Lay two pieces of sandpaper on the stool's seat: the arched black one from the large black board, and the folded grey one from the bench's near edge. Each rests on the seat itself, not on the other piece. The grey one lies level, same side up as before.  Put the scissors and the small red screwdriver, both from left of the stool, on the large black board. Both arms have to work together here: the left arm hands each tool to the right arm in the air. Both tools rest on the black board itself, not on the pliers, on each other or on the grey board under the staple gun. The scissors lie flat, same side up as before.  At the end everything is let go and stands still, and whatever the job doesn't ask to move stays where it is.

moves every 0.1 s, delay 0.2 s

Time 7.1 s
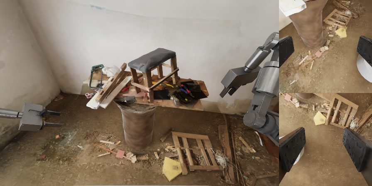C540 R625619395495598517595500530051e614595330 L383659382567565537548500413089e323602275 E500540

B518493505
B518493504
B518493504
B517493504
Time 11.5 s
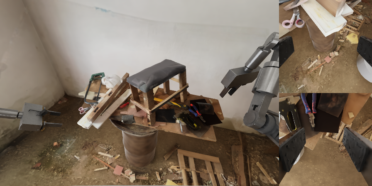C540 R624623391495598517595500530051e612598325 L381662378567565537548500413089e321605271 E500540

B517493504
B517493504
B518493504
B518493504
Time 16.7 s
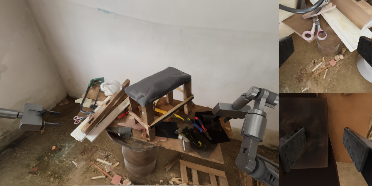C540 R635678386504596526599500486051e608636300 L382665376567565537549500413089e322608269 E500540

R500503501
R500503500
R501503499
R500503500
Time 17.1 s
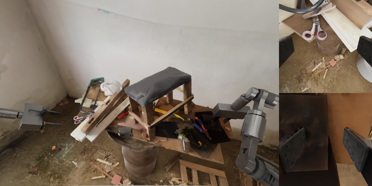C540 R635680386504596526599500486051e608636300 L382665376567565537549500413089e322608269 E500540

R500503500
R500503500
R500503500
R500503500
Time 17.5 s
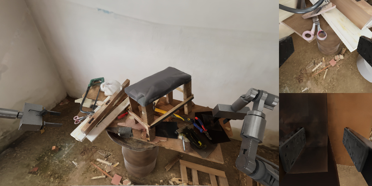C540 R635681386504596526599500485051e608637299 L382665376567565537549500413089e322608269 E500540

R500503500
R500500500
R500500500
R500500500
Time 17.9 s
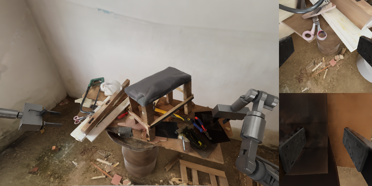C540 R635682386504596527599500485051e608637299 L382665376567565537549500413089e322608269 E500540

R500498500
R500498499
hold
hold
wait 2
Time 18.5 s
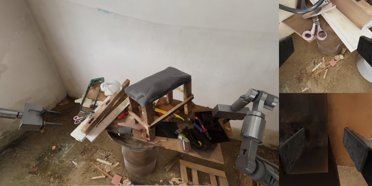C540 R635681386503596526599500485051e608637299 L382665376567565537549500413089e322608269 E500540

R500500500500500500460
R500500500500500500460
R500499500500500500468
R500499500500500500484
R500500500500500500493
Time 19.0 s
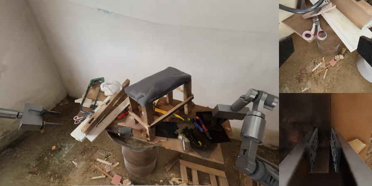C540 R635681386504596526599500485012e608637299 L382665376567565537549500413089e322608269 E500540

R501500500500500500493
R500499500500500500493
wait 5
R500485501502501504493
R500471501503502507493
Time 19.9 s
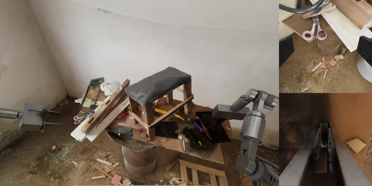C540 R635682386504596526599500485008e608637299 L382665376567565537549500413089e322608269 E500540

R500456501505503510493
R499447501506503513493
R496444502507504515493
R494443503508505516493
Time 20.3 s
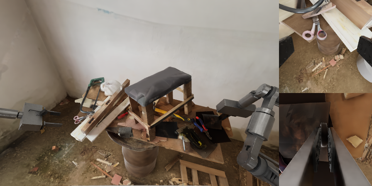C540 R634669386493595530598513483008e610633302 L382665376567565537549500413089e322608269 E500540

R489448504508504517493
R484453505508504517493
R479459506508505517493
R476463507508504517493
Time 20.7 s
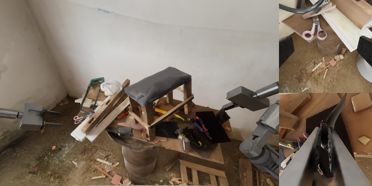C540 R631649387475588540591535480008e612626308 L382665376567565537549500413089e322608269 E500540

R475464507508504517493
R475463507508504517493
R475464507507504516493
R476464507507504516493e486495503
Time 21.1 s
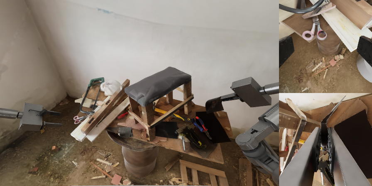C540 R621630390456572554576562479008e607621313 L382665376567565537549500413089e322608269 E500540

R475463507508504517493e485497502
R476464506508504517493
R475464506508504517493
R475464507508504517493
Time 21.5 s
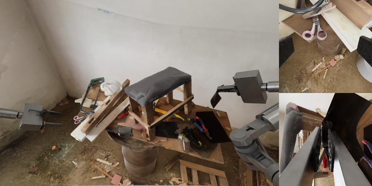C540 R611615392444553563556581483008e600618314 L382665376567565537549500413089e322608269 E500540

R476464507508504517493
R476464506508504517493e474500496
R475464506508504517493e474503493
R475465506508504516493
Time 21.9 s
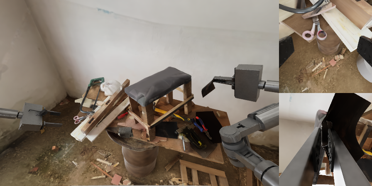C540 R601599395438530572533594490008e588615315 L382665376567565537549500413089e322608269 E500540

R476464506508504517493
R476464506508504517493e468503488
R485479503504503510493e485508490
R495496500
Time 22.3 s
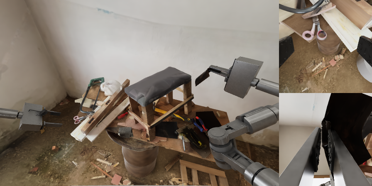C540 R591583398438505578508600500008e576614313 L382665376567565537549500413089e322608269 E500540

hold
hold
hold
R497500503e501502499
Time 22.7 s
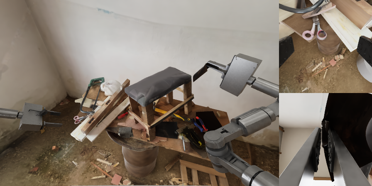C540 R588580398439500579502600502008e572616310 L382665376567565537549500413089e322608269 E500540

R490501511501500499493e501509494
R478503520502500498493e500518487
R467508525e500525481
R458514526e500528477
R453520523e500528476
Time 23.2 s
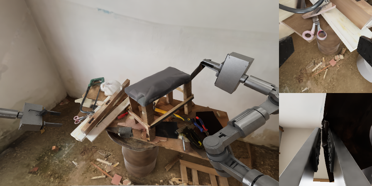C540 R584580403440499580504600504008e572620308 L382665376567565537549500413089e322608269 E500540

R453523518499500500493e500525476
R460523513498499501493e500520480
R475517507e501512488
R491508502e500505495
